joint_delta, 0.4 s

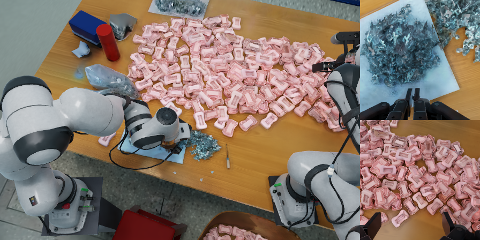R joints -5 -63 -6 -159 -1 123 -10, 348 -530 407, 47 1 -88, 1 -100 0, 90. L joints -65 11 -1 -145 3 155 -33, 185 54 53, 2 1 -100, -60 -80 -2, 7. Camera -227 12 1225, 43 -1 -90, -3 -100 0

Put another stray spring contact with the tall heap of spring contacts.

L510512502492467523478493
